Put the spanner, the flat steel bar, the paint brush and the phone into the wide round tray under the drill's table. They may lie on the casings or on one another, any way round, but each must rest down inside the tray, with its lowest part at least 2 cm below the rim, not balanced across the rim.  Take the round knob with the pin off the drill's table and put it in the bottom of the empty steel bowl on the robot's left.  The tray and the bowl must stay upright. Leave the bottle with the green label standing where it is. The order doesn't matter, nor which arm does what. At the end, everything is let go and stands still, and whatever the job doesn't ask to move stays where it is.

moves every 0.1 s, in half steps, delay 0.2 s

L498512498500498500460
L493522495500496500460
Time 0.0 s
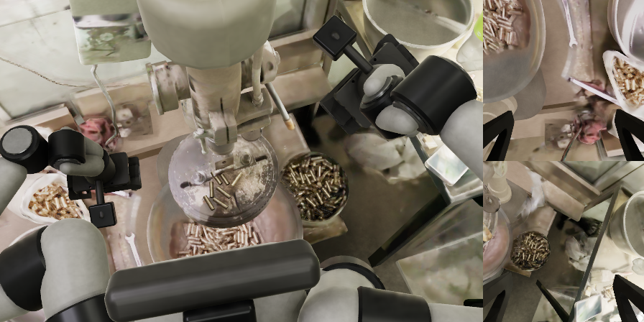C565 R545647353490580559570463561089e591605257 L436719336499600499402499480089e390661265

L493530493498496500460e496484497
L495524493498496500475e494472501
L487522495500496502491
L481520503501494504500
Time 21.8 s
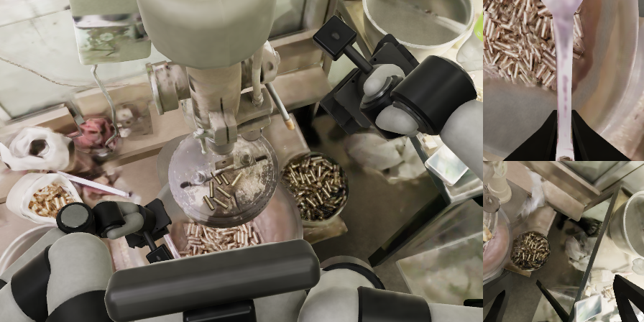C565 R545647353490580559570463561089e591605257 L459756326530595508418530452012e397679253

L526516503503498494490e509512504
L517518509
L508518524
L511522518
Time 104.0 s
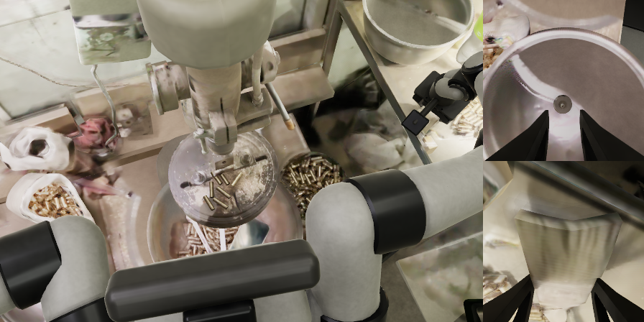C565 R613728390515598513431501572049e588633315 L393752306541588523548501412027e390631257

R482448487480500523490
R474446485489500514490
R469448482
R455442471504494503490
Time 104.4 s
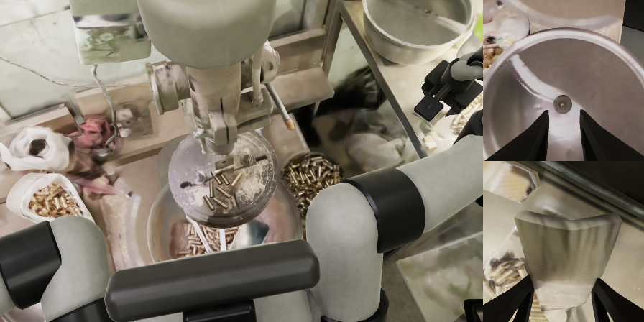C565 R612719388503600501431502572049e586633318 L393752306541588523548501412027e390631257

R454428465507492503490
R450440462511488506490
R450460464511488506490
R450472464509486506490
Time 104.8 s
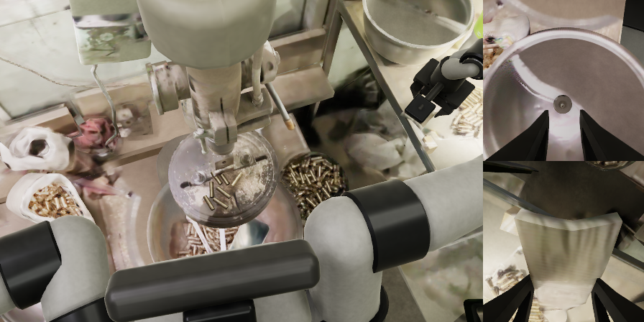C565 R599708380499600503425497566049e589621307 L393752306541588523548501412027e390631257

R468482478505490505490
R469486482509490506490
R457494470509486506490
R441494458509482508490
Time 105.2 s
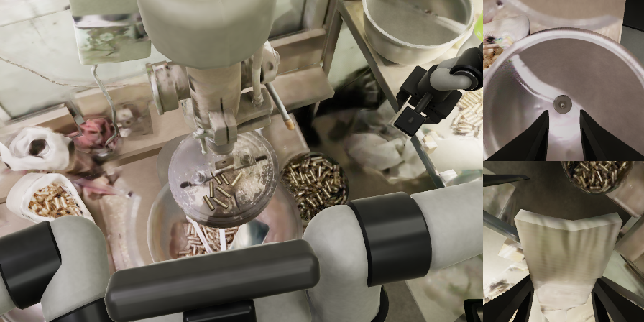C565 R590706374494600507421491560049e591615298 L393752306541588523548501412027e390631257

R465492479507490503490
R471496480507490505490
R458508472509486508490
R440512460508482510490
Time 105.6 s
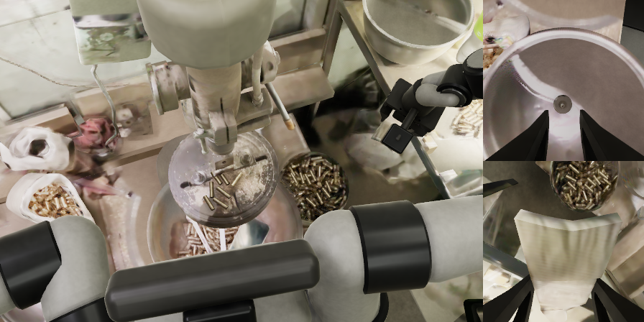C565 R580706368489599511415485551049e592612292 L393752306541588523548501412027e390631257

R464506477505488505490
R471510482505488505490
R462520477507486507490
R444532461504482511490
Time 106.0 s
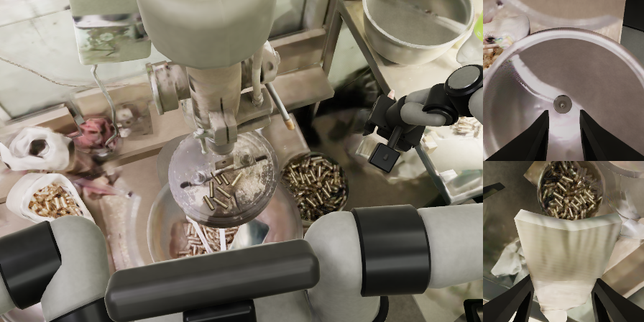C565 R571708362482598513411478541049e593612289 L393752306541588523548501412027e390631257

R468520476503488507490
R473526479503490507490
R466536475504486509490
R452548461502482513490
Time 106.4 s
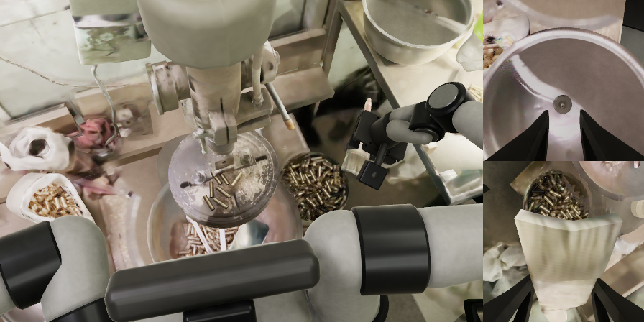C565 R562713357475596515409472531049e593613288 L393752306541588523548501412027e390631257

R469534472501488508490
R468530478501488508490
R462538477502486511490
R449550466502482513490
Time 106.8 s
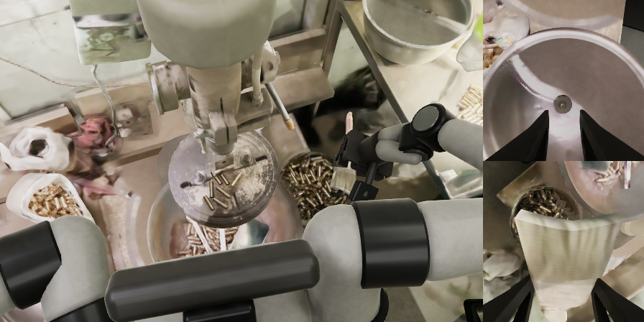C565 R555721351468594513409466523049e593615291 L393752306541588523548501412027e390631257

R465536469499486508490
R466532475501488508490
R460536476502486511490
R448548462499482514490
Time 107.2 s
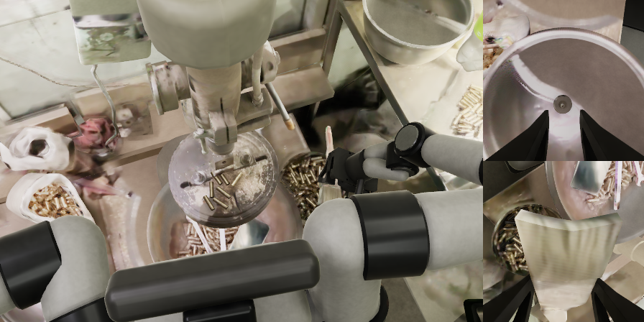C565 R548729346461591511409460514049e593619295 L393752306541588523548501412027e390631257

R463536467498488510490
R466530475501490508490
R458534474502486509490
R446544461502484513490
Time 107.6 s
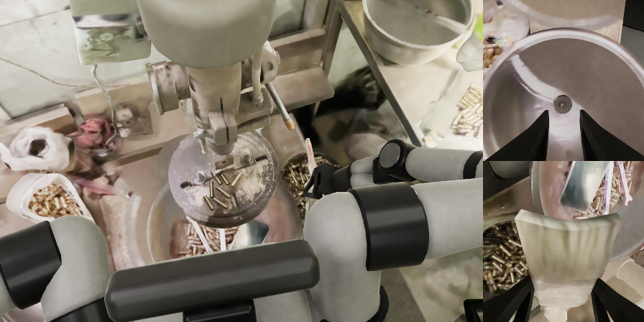C565 R541736340455589508411454507049e593623299 L393752306541588523548501412027e390631257

R463532467501488508490
R467530471499490506490
R456534474502490509490
R443542465502488511490
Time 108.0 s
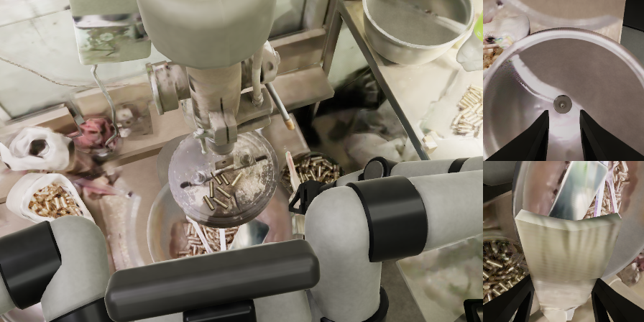C565 R533743334449586505414449498049e592630304 L393752306541588523548501412027e390631257

R465530471499492506490
R466530477498494502490
R459538480500494500490
R446548472500492500490
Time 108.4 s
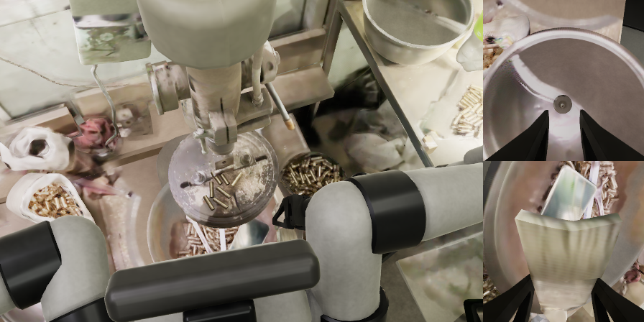C565 R524749329444583502417445493049e590637308 L393752306541588523548501412027e390631257

R463532479500494502490
R468536486498496498490
R465550491
R454554487
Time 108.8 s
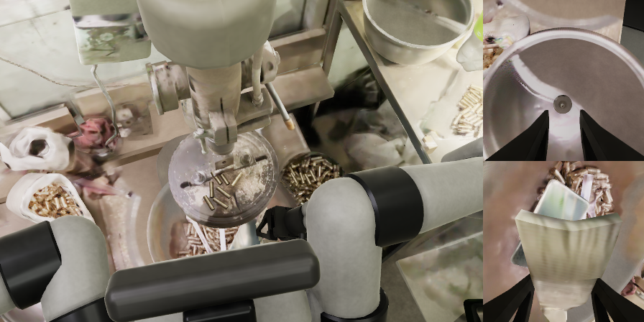C565 R516756324444583500417445491049e587645312 L393752306541588523548501412027e390631257

R462536487498498500490
R474534495
R479534504501500496490
R479532504
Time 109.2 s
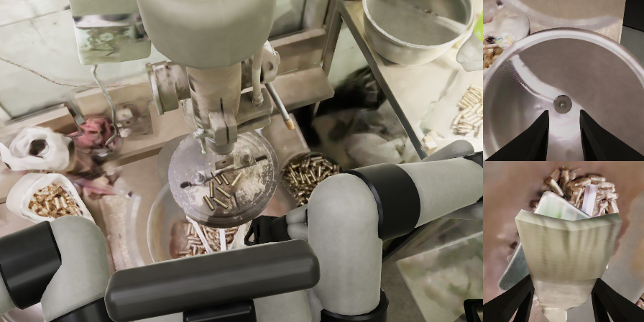C565 R509764322445583498417445490049e584653315 L393752306541588523548501412027e390631257

R480524496
R487520502
R491518502
R491516504
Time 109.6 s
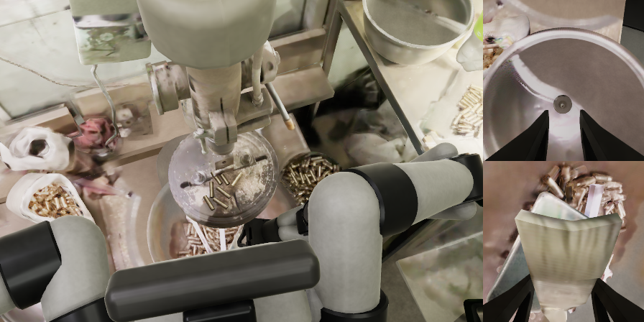C565 R505769322446584498416446490049e581658317 L393752306541588523548501412027e390631257

R491516502
R492516501
R494518499498500498490
R498514500
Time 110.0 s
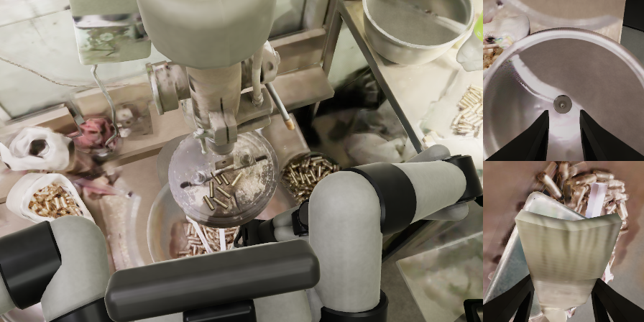C565 R503771322446584499417446490049e580660317 L393752306541588523548501412027e390631257

R502512498
R506508499
R506508499
R506508499
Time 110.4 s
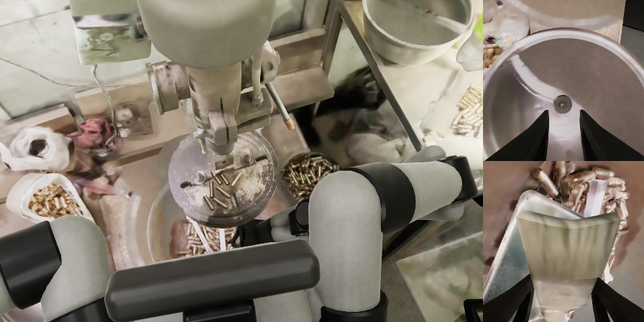C565 R501772323445584499417446490049e579662318 L393752306541588523548501412027e390631257

R506508499
R506508499
R506508499
R506508499
R506506499499502496516
R506504499499502496516
R506502499498500498515
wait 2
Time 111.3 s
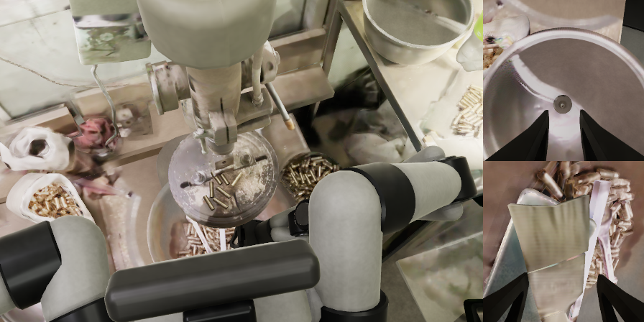C565 R502773323447585499416447490063e579662318 L393752306541588523548501412027e390631257

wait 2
R510482500
R522466500
R540446503502502502500
R555436502503502505500
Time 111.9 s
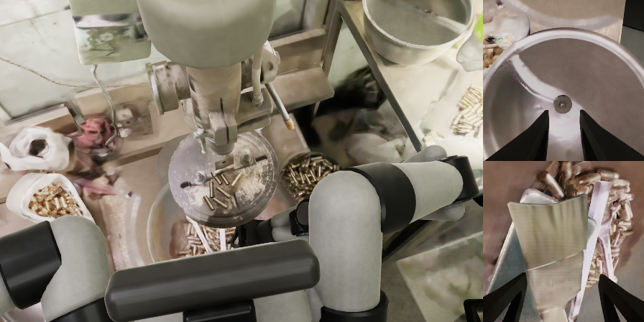C565 R504770323447585499416447490063e581658317 L393752306541588523548501412027e390631257

R572432516
R582430530
R580432553
R572434562502500498500
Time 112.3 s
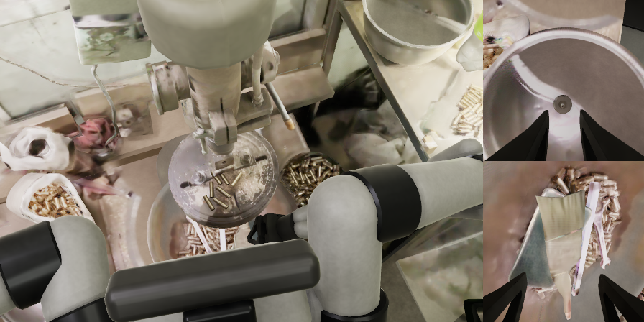C565 R517758324445584499417445491063e587645313 L393752306541588523548501412027e390631257

R568436563501500496500
R570434572
R543458545
R515484519
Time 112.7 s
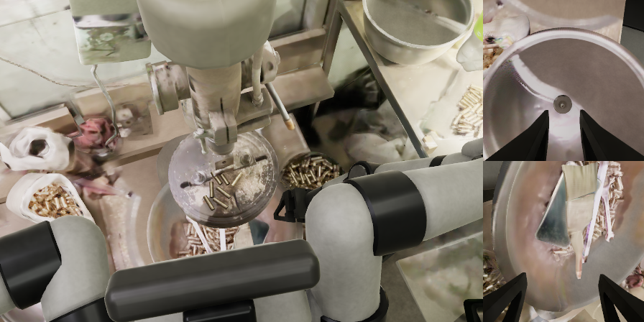C565 R530745335446584498416447490063e590634308 L393752306541588523548501412027e390631257

R497498495
R495500493
R495500495
R495500495
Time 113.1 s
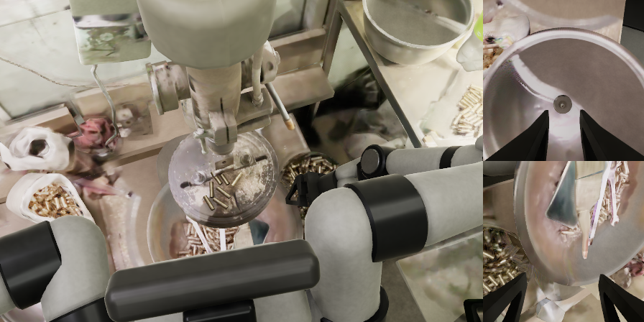C565 R534743339447585500415448490063e590630307 L393752306541588523548501412027e390631257

R494498497
R494498497
hold
hold
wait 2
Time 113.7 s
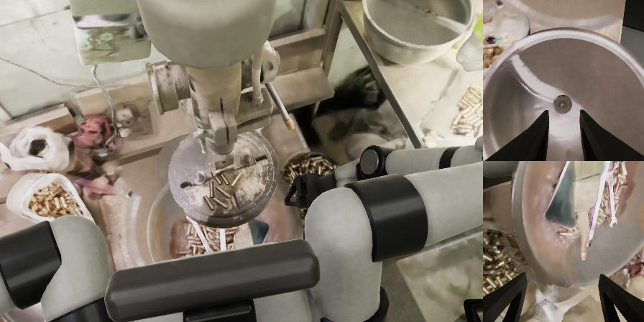C565 R533743338447585500416447490063e590630307 L393752306541588523548501412027e390631257

hold
hold
hold
hold
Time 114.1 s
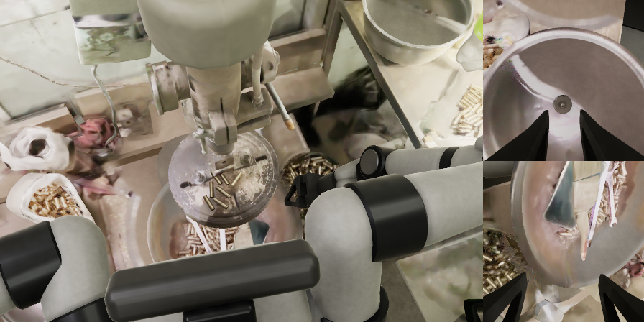C565 R533743338447585500416447490063e590630307 L393752306541588523548501412027e390631257

hold
hold
hold
hold
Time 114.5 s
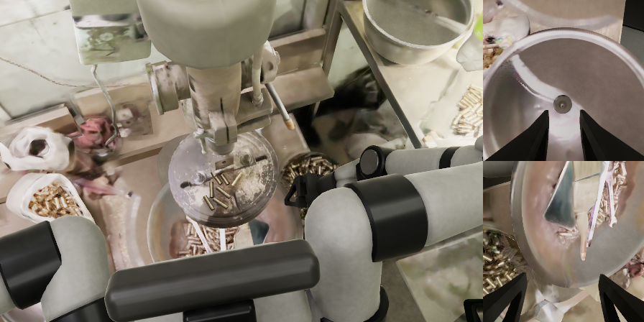C565 R533743338447585500416447490063e590630307 L393752306541588523548501412027e390631257

hold
hold
